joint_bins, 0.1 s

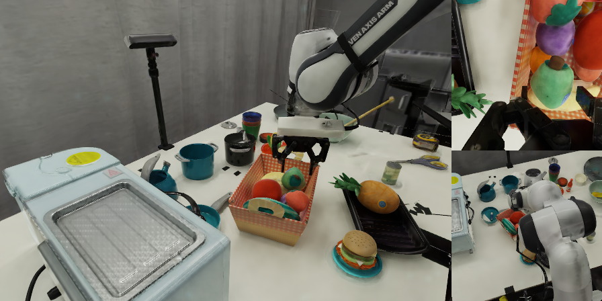R joints 8 29 -13 -114 8 141 53, 604 -50 112, -2 -2 -100, 88 47 -2, 68. Camera 362 545 502, 56 -68 -47, -77 -64 1

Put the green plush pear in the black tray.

128 129 128 128 129 129 127 196
